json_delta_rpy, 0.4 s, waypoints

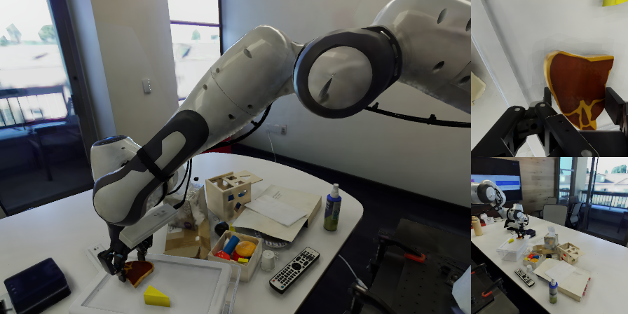R 681 315 129, 0 3 -100, -16 99 3, 57. Camera 149 530 629, 60 -71 -37, -77 -63 -3

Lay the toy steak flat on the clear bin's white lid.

{"arm": {"position": {"x": 0.7, "y": 4.3, "z": -6.0}, "rotation": {"roll": 0.5, "pitch": 0.8, "yaw": -1.6}, "grip": 0.82}}
